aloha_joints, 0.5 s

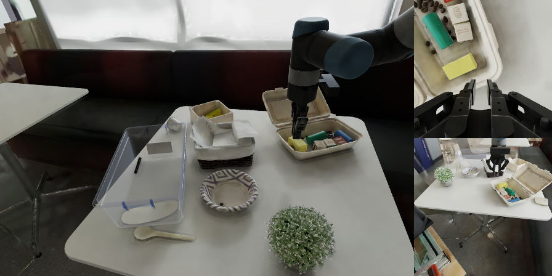R joints -213 -75 117 -132 -90 116, 495 -161 101, 0 0 -100, -52 85 0, 18. Camera 265 469 517, 57 -61 -55, -76 -64 -8
[-3.717, -1.312, 2.039, -2.302, -1.570, 2.019, 0.21]

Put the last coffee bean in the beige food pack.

[-3.310, -1.254, 1.968, -2.284, -1.574, 1.491, 0.21]
